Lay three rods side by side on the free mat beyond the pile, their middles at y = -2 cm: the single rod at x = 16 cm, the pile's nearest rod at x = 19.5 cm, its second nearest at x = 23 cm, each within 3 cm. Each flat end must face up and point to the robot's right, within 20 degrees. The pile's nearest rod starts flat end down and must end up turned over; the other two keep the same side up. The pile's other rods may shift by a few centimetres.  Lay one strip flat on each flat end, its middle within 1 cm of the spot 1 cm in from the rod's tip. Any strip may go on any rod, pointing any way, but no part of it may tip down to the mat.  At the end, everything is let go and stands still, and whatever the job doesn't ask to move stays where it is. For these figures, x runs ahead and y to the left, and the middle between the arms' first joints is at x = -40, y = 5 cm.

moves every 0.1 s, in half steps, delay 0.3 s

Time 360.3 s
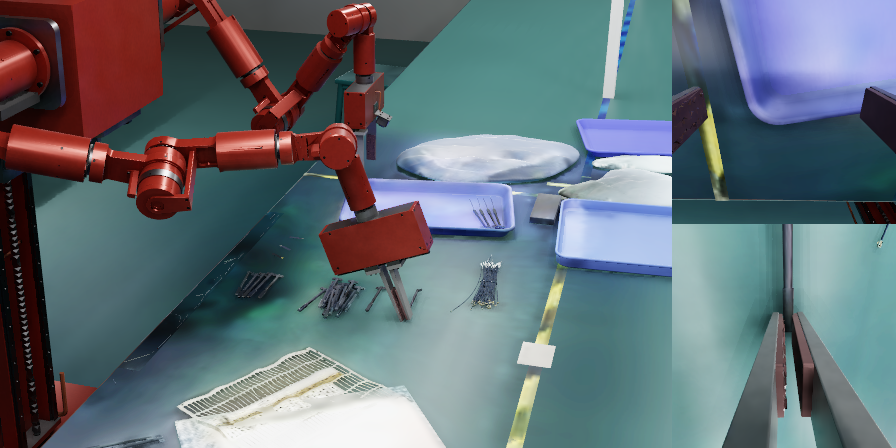C522 R530702650535593489589463473004e436634648 L517688792502600499473500404094e476662807

R501498502500502500509
R500490500
R496484501
R484474503503502503500
R474468504504504507500e499504498
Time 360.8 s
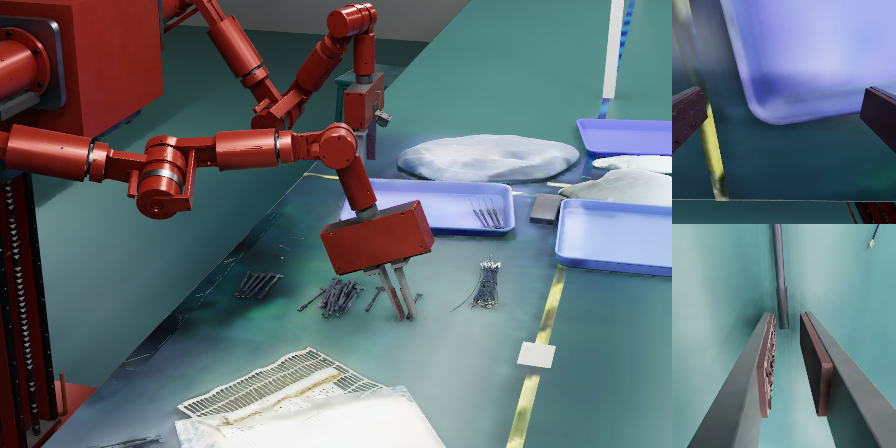C522 R530702650536593489589463472013e436634648 L517688792502600499473500404094e476662807

R454468506504508513511e499506498
R439468506505510517511
R425474507508510519500
R409480511510512520500
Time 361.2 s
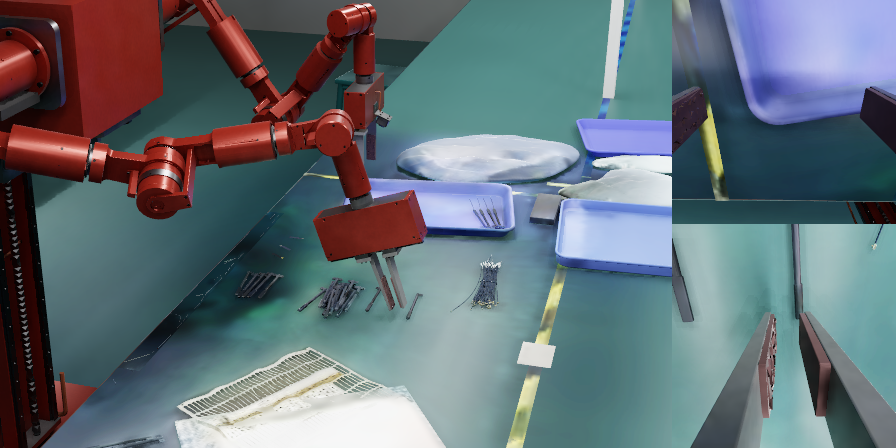C522 R525697652531595490590468470017e436636650 L517688792502600499473500404094e476662807

R405490512509512522500
R405498510509512522500e486534490
R415506509508512519500e486538483
R426514504507510517500
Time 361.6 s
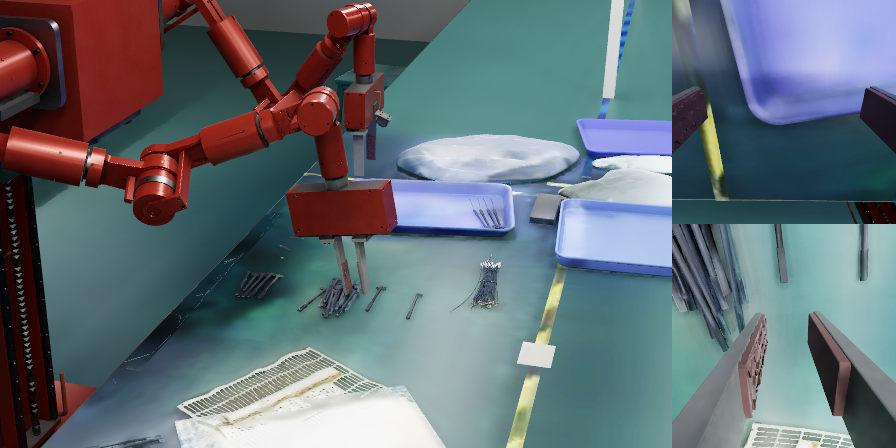C522 R508691653515599494590484461024e433640651 L517688792502600499473500404094e476662807

R445520504505508511500
R461526504502506506500
R478524503e488524483
R492520500e494518475
